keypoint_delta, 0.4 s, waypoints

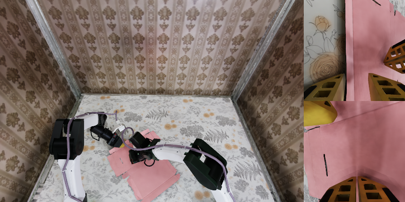R -103 840 352, -49 86 17, 82 38 43, 0. L -173 830 425, 70 69 -18, 44 -62 -65, 26. Camera 856, 0 74 67, 100 0 0

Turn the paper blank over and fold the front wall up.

R506509501511508498512506498 L500499499506493498502499503
